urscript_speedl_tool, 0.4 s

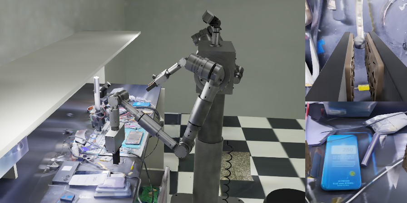R -23 715 2245, -76 63 13, 16 0 99, 78. L -168 801 1389, 0 100 0, 22 0 98, 8. Camera 843, 0 34 94, 100 0 0

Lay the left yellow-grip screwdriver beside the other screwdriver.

speedl(in_tool([0.000, 0.000, 0.000, 0.00, 0.00, 0.00]), a=5) # right
rq_move(0) # right
speedl(in_tool([-0.010, 0.016, 0.005, 0.00, 0.01, -0.36]), a=5) # left
rq_move(255) # left
